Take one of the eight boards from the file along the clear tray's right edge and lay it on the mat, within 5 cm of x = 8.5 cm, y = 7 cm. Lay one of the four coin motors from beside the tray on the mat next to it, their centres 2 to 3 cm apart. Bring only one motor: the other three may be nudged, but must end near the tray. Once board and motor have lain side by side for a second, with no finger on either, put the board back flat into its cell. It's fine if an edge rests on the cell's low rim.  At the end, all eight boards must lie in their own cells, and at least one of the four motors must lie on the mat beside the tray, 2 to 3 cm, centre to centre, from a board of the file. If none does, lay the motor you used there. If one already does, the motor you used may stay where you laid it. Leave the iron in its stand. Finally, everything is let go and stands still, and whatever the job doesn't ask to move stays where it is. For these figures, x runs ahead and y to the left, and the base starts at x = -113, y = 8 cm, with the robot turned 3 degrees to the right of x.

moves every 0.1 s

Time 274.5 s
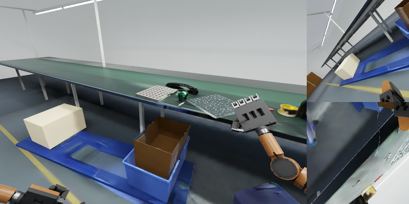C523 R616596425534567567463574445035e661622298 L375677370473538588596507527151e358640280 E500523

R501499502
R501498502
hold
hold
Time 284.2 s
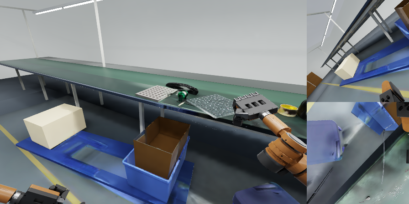C523 R616602425509596528447528420015e653622306 L375677370473538588596507527151e358640279 E500523

hold
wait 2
R500499500
R501499500500500501495
R501499501500500501495
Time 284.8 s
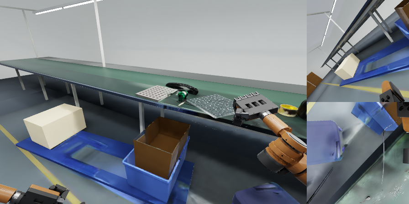C523 R616602426508596528446528420008e653622306 L375677370473538588596507527151e358640279 E500523

hold
hold
hold
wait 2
R500497501
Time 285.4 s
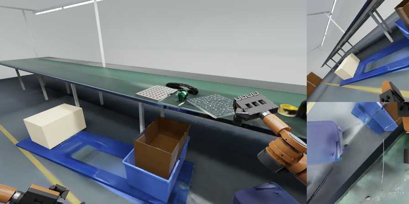C523 R617601426508596528446528420008e653621307 L375677370473538588596507527151e358640280 E500523

R501494501
R503491506
R505488512
R503492508
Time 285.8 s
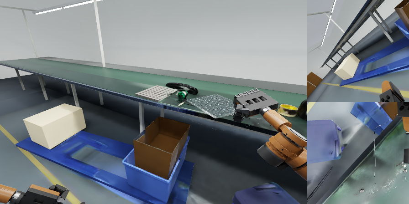C523 R618598429508596528446528420008e653619310 L375677370473538588596507527151e358640280 E500523

R501498502
R500500500
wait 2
R498498505501504499500
R496497510502509498500
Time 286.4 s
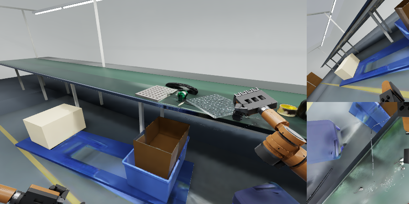C523 R618597430511595528443529423008e650619312 L375677370473538588596507527151e358640279 E500523

R493497512502510497500
R492497512502510497500
R493497512502510498500
R495498508501506499500
